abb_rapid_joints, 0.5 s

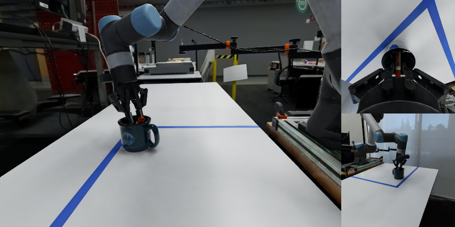R joints -204 -62 100 -112 -85 17, 553 -76 103, -22 20 -96, -66 -75 0, 27. Camera 382 501 286, 10 -95 -29, -100 -9 -4
MoveAbsJ [-204.1,-61.6,99.9,-111.9,-84.7,16.6], vmax, fine, tool0;
g_MoveTo 26.8;

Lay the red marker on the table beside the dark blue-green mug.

MoveAbsJ [-203.9,-60.5,101.5,-114.7,-84.6,17.1], vmax, fine, tool0;
g_MoveTo 0.0;
